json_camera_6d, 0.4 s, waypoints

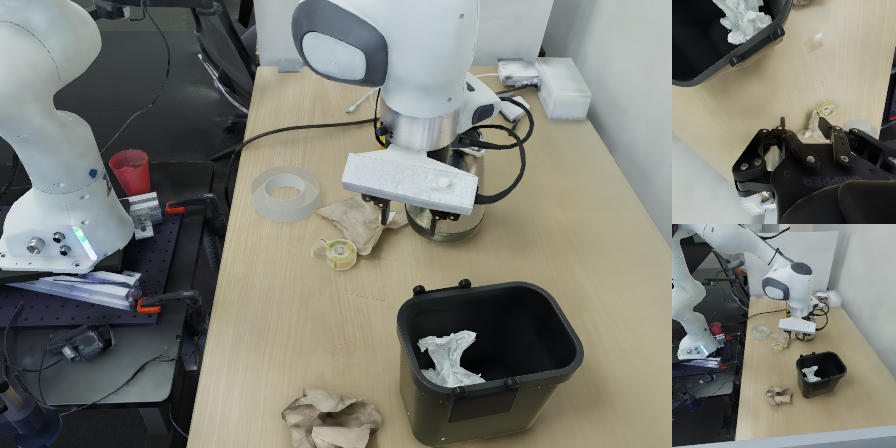R 98 -2 731, 3 64 77, -95 -22 22, 62. Camera 656, 0 -72 -69
{"arm": {"position": [0.098, -0.002, 0.731], "rotation": [-0.311, 0.739, -0.598, -0.950, -0.220, 0.223], "gripper": 0.062}}

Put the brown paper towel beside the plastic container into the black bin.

{"arm": {"position": [0.066, -0.044, 0.830], "rotation": [-0.329, 0.764, -0.555, -0.943, -0.232, 0.240], "gripper": 0.062}}
